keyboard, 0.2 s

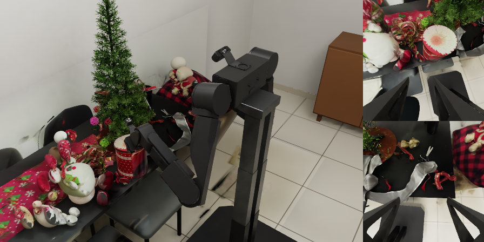R 95 1131 1831, -48 82 32, 56 0 83, 99. L -213 1024 1289, -36 82 44, 78 1 62, 50. Base. Camera 2069, 0 56 83, 100 0 0

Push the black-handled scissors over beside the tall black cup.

L> x1 B 10 2 0.0
